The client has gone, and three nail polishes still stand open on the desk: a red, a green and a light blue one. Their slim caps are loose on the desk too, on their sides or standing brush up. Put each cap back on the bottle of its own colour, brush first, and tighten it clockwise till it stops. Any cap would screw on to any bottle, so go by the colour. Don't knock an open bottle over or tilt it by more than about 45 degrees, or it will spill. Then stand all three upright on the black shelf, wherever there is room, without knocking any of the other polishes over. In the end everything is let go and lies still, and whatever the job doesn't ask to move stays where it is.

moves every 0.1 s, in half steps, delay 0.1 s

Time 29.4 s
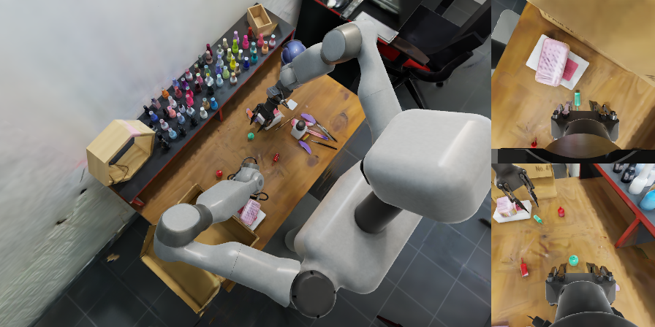C573 R508818385456583465438500578051e573671387 L489819317488599512402486516045e454687257

R498502502
hold
hold
hold
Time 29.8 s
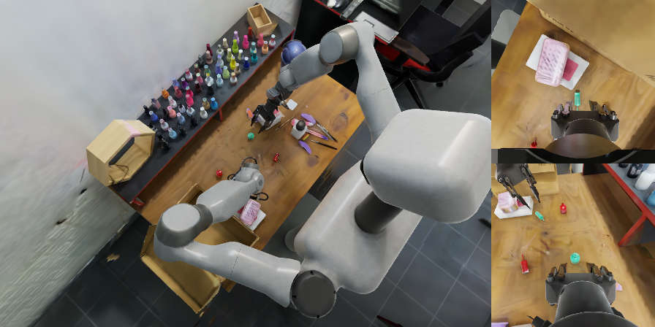C573 R509819385457583465437500578051e572672387 L489819317488599512402486516045e455687258

hold
R493510493 L504510500500500500493
R490520487 L506522501500500500493
R488524482 L504530500500500500495e511504528
R490522485e505524507 L500526500e513500528
R488522486e507524509 L498524502
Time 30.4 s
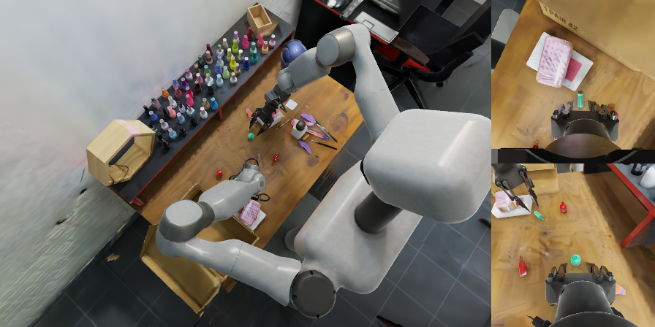C573 R507822382457584465436500577051e570675387 L490823317488599512402486517039e456689260

R485522488 L496526503
R487526488 L498530502
R491520489 L498522502
R493514491 L498516502
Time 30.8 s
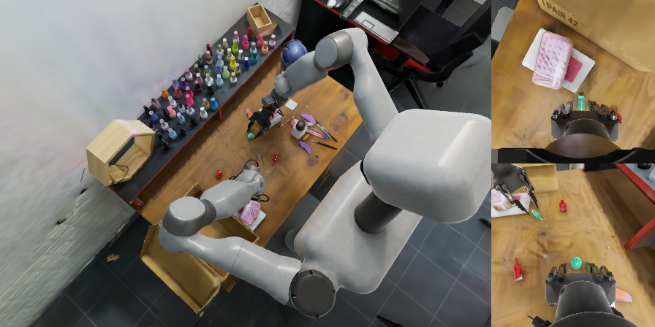C573 R504826380457583465437500577051e570679387 L490828317488599511402486517039e457691263

R493514493 L498516504
R495510495500500500462 L498512502500500500468
R496504498498500500462 L498506502500500500468
R498502500500500500473 L498500504500500500478
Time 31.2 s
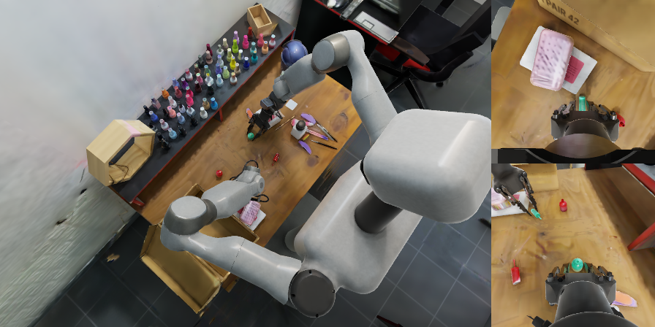C573 R503828379457583465436500577035e568681387 L490831317488599511402486517022e457693264

R498500500500500500485 L498500502500500500493
R500500498500500500485 L498500502500500500493
R500500500500500500485 L498500502500500500493
R499478496500504500490 L498458504508500497490
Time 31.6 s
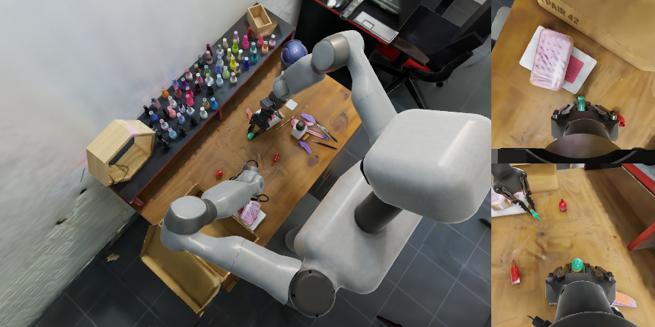C573 R503828379457583465437500577029e568680387 L490831317488599511402486517015e457692262

R497454492500508500490 L497416506517502494490
R490438485500514500490 L499394510527504491490
R486434482500516500490 L504396513534506488490e476430402
R482434468500516502490 L503402510536506486490e481440393
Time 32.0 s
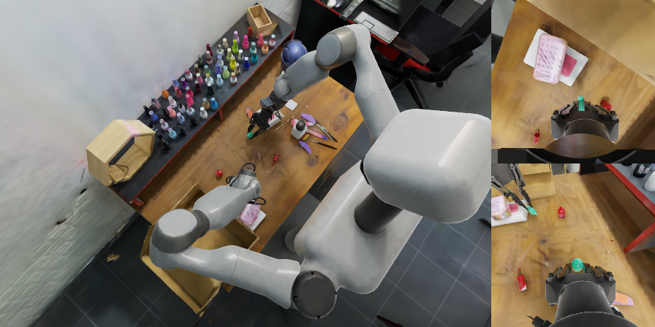C573 R502821376456584468442500581029e570673386 L489815320493596526402488517015e453683251

R478434465500518502490 L499406510536508486490
R480436453498516502490 L499410512534506486490
R474434450500516502490 L496410518534506486490
R473436444500516502490 L493414521536506486490
